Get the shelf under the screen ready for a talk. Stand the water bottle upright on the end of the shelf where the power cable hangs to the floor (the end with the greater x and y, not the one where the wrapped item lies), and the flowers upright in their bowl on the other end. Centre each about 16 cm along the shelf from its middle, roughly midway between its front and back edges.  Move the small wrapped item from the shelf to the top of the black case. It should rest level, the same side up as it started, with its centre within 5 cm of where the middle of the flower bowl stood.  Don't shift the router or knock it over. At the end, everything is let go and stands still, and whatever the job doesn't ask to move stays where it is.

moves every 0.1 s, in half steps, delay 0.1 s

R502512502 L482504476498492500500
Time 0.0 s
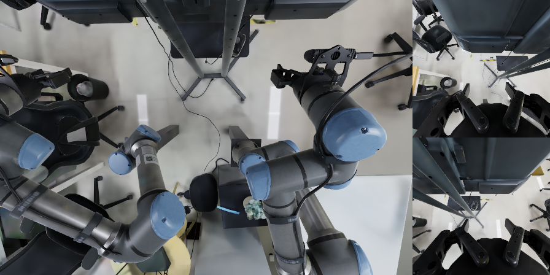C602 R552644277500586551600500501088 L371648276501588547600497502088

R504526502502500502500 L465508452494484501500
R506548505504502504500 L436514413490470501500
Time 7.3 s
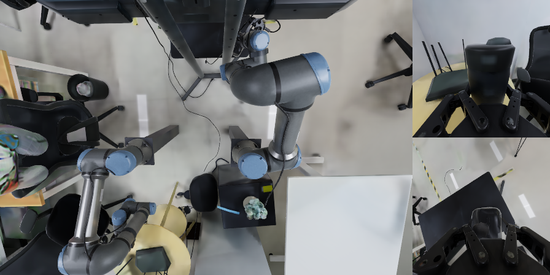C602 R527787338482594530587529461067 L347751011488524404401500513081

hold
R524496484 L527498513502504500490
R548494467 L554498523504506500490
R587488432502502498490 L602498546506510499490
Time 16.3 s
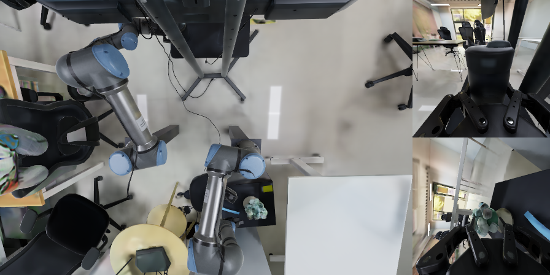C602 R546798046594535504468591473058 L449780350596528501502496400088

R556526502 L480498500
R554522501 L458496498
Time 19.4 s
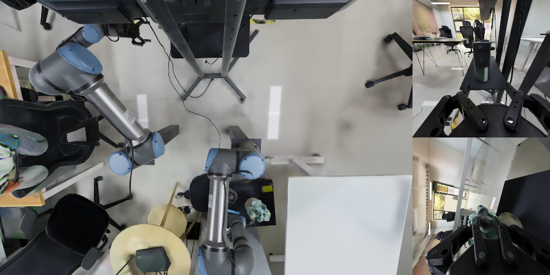C602 R562788052594535507468591472036 L405778343595532500501496400088

R523386609500488500490 L507498350502508522500
R525388611500486500490 L515500349502510522500
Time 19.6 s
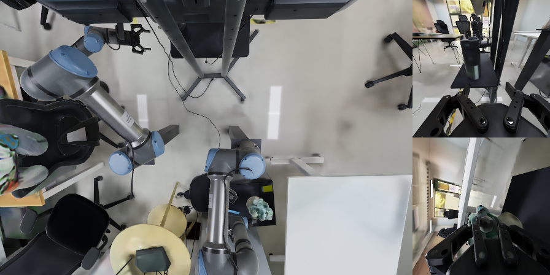C602 R564777062593534510470591471036 L406778329592539498499496400088

R527390613500484500490 L533502351502512522500
R529390615498484500490 L543502352502514522500
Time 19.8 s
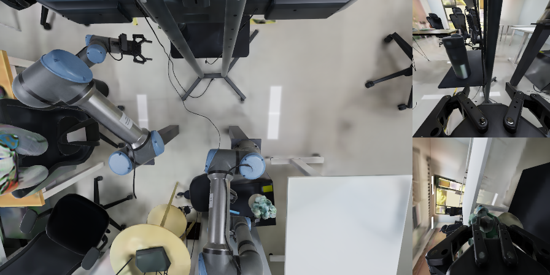C602 R566767073593534515471591470036 L408778315589545495496497400088

R533392616498484500490 L557502357502516520500
R537396616500482500490 L564502360502518518500
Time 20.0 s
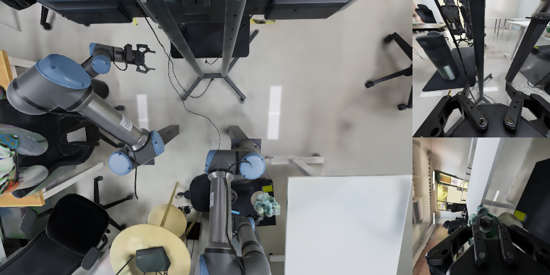C602 R569757083592534519473591468036 L413779302585551491491497400088

R542400619500478502490 L574500363500518518500
R546404623500478502490 L576500365500518520500
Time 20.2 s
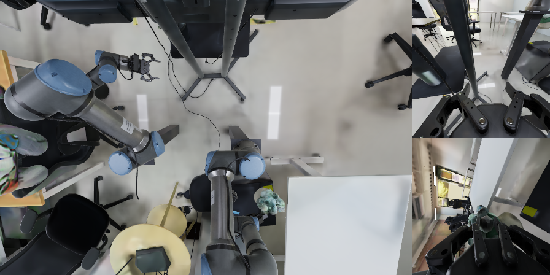C602 R573747094591534525475591467036 L419779289582556486486496401088

R554410626500474502490 L582496367498518522500
R558416626500472500490 L583494370496520522500
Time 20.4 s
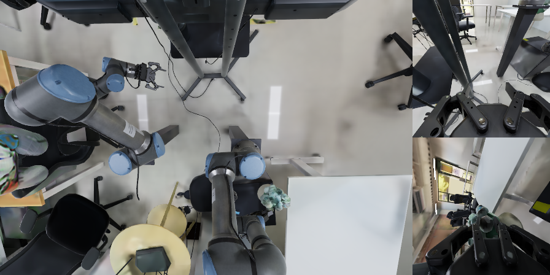C602 R578739105588535531477591465036 L426779277577561481480495402088

R568428627500466500490 L589490372494520521500
R574438628500466500490 L589490374496520522500
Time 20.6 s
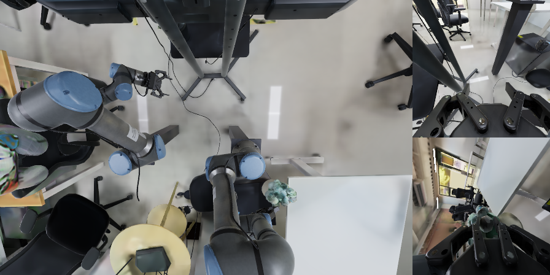C602 R583732117585535540481590462036 L434778265571566475474492404088

R579452633502460500490 L593490375496518524500
R577460636500458500490 L593490375496518524500
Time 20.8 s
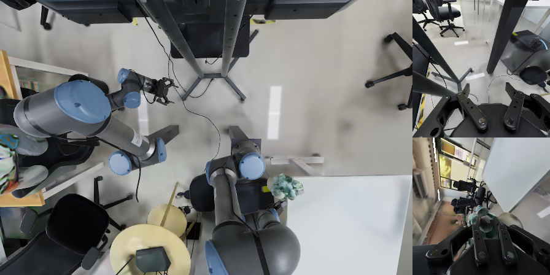C602 R591727128579535550485591460036 L442778254565570470469488406088

R568474643500454502490 L595488377498518524500
R561480649500454502490 L595486379498518524500
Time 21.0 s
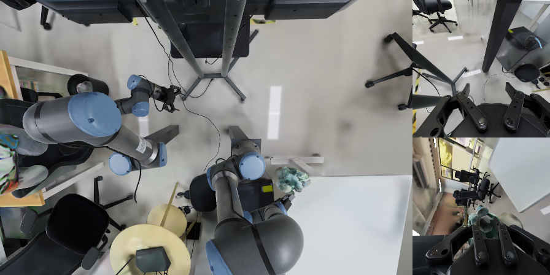C602 R597724141571535561491590458036 L451777242557575466465485408088

R553492654500452502490 L593488377500516522500
R547498657500450500490 L591492374500514520500
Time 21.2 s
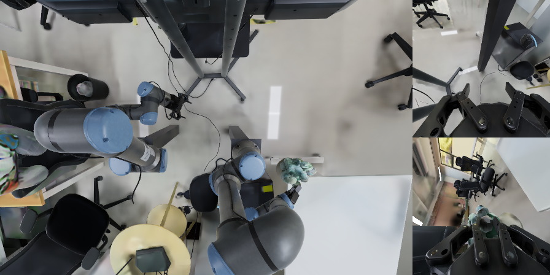C602 R603722155561535571497590457036 L460776231550578463461481410088

R536508658500450500490 L584498368502512516500
R532512658500448502490 L578504365503512512500
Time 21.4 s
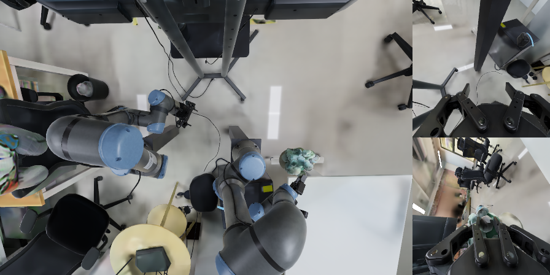C602 R606723170549535580504590457036 L468775220544581461459480411088

R524520659500448502490 L568512358503510508500
R522524659500448502490 L565516358502510504500
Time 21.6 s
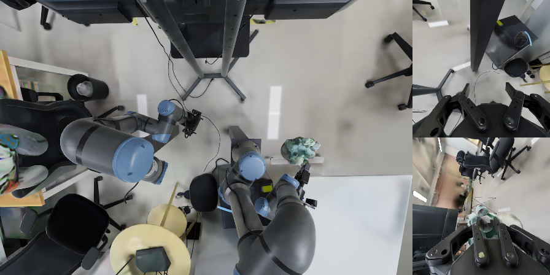C602 R609724184535536586511590458036 L474776208540583461456480412088

R510532660500452502490 L559520355502508502500
R506532659500456502490 L557522355500506500500
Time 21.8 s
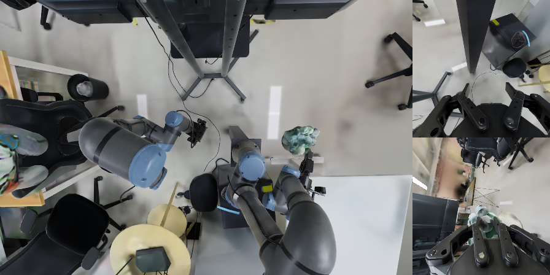C602 R611726199521536591517590460036 L480778195538584461454480413088

R496534658500460502490 L551528352500504498500
R492536658500464502490 L547530352500504496500
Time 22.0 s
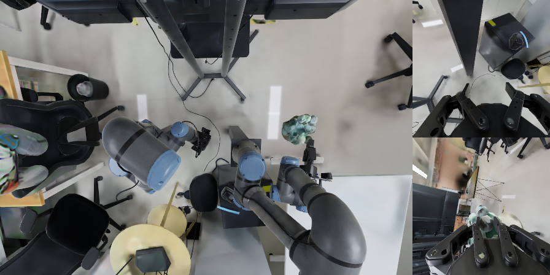C602 R611729213509536593522590463036 L485780181538584460453480414088

R482538657500470502490 L543532352501504494500
R476538656498474502490 L541532351501504492500
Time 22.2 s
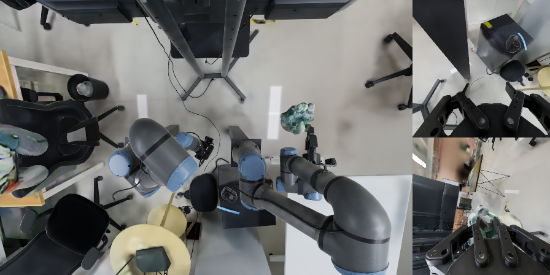C602 R610732228499536593526590466036 L489783168539583460451482415088

R469538654500478502490 L537536351499504490500
R465540653500480500490 L535538353499504490500
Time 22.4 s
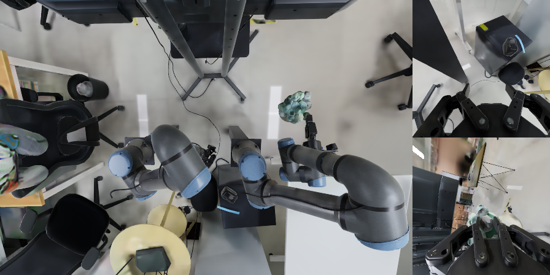C602 R607735242492536593528590467036 L493786155541582460450484415088

R457542650500486500490 L531542352499502488500
R453542648500488500490 L531542352501502488500
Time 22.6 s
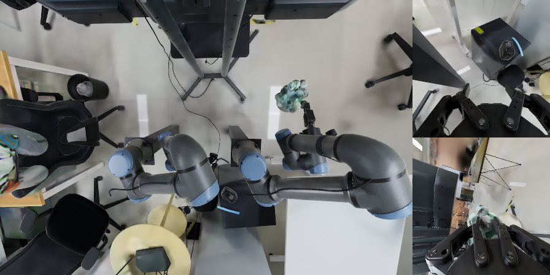C602 R603739256487536592530590469036 L496790141543580459448485416088

R447542645500494500490 L527544352501500486500
R445542645500496500490 L527542352501500486500
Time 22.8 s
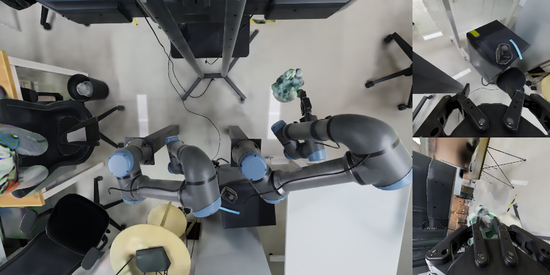C602 R599742269484536592531590470036 L499794128547579460447488416088

R437542644500498500490 L525544352502498484500
R435542642 L525544352504500484500
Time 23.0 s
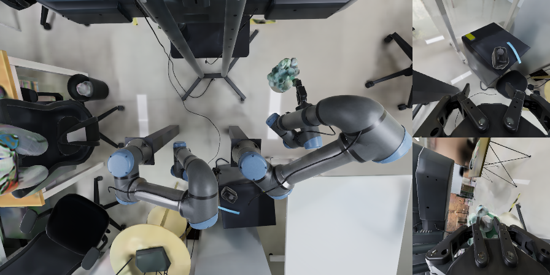C602 R593746282484536592531590470036 L501798115551576460447491415088

R428542639500496502490 L520546357504498484500
R426542637500494502490 L518544361504498482500
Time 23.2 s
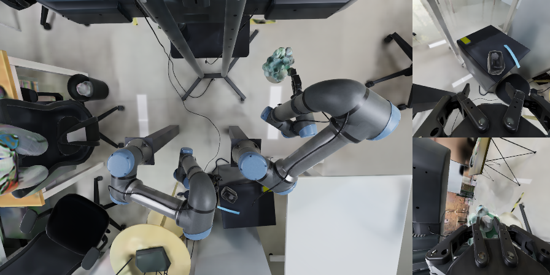C602 R587749295483535592531590471036 L503802101555574461447495415088

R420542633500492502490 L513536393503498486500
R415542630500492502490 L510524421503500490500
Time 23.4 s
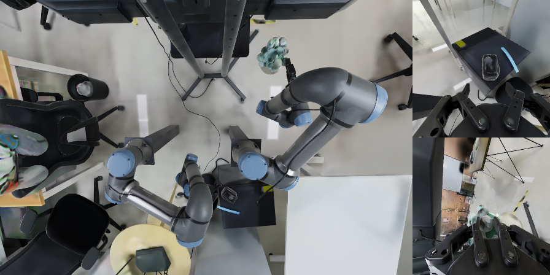C602 R580753308480535592531591472036 L505806090559571463448499415088

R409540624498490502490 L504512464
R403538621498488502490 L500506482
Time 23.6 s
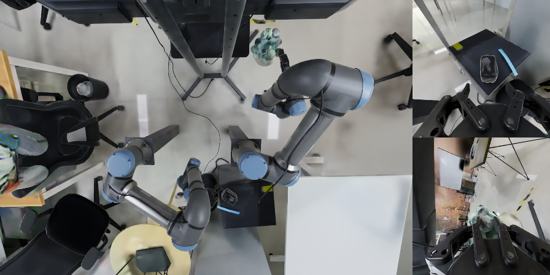C602 R571756319477535591532591473036 L505807085560571463448500415088

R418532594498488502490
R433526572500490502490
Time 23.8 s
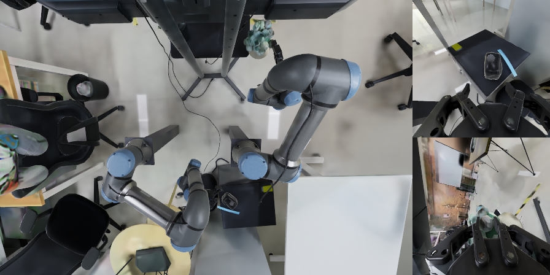C602 R563759329473535590532591474036 L505807085560571463448500415088

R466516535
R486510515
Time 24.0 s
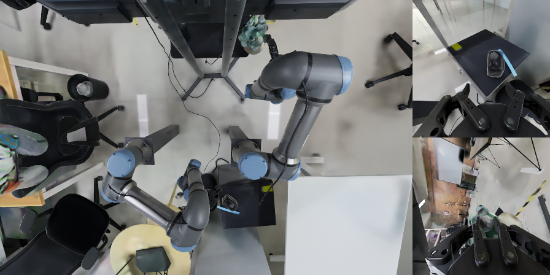C602 R558761334471535589532591475036 L505807085560571463448500415088

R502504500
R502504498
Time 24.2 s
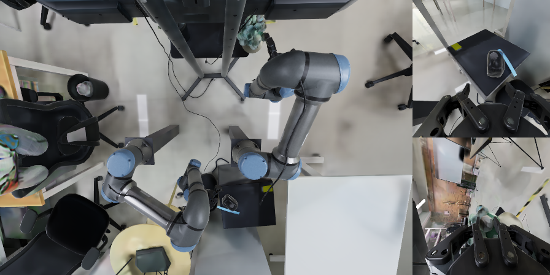C602 R558761334471535589532591474036 L505807085560571463448500415088

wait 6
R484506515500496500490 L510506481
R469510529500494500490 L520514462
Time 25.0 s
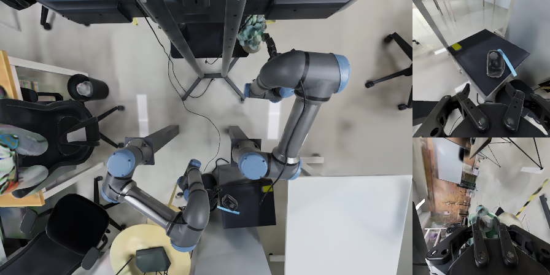C602 R558761334471535589532591474036 L505808085560571463448500415088

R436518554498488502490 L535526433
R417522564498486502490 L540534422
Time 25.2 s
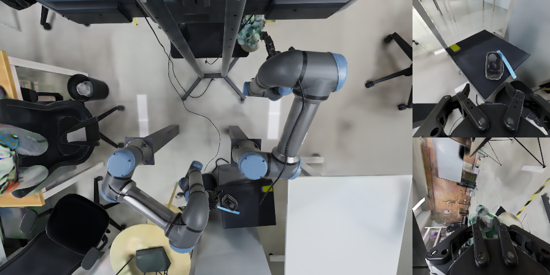C602 R554763338468536588533591475036 L508809079560571463448500415088

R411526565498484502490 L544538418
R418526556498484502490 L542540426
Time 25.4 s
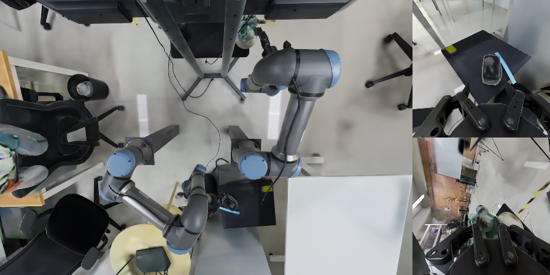C602 R545765344463536586534591476036 L513813071560571463448500415088

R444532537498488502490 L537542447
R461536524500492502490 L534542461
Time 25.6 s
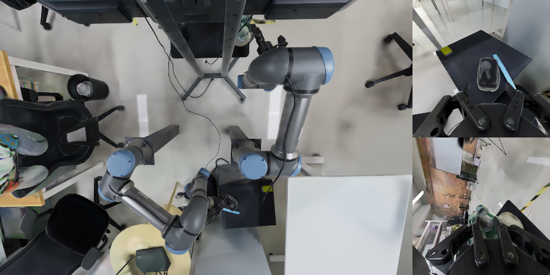C602 R539768349459536584534591477036 L516816065560571463448500415088

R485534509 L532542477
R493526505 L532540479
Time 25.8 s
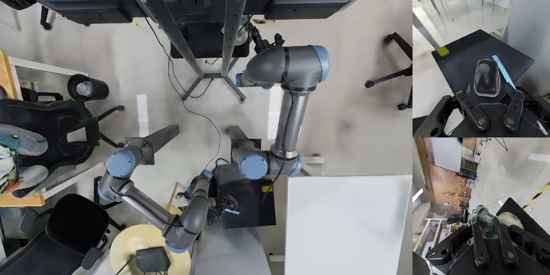C602 R537771350458536583534591478036 L519820063560571463448500415088

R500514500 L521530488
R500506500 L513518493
